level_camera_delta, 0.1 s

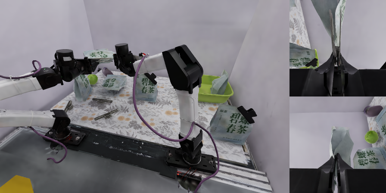R -161 272 781, -18 9 98, 5 100 -8, 0. L -255 266 693, 15 8 99, -5 -99 9, 12. Camera 576, 0 57 82, 100 1 0

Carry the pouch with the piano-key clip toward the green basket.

R488499491500496501499 L495501503499497501488
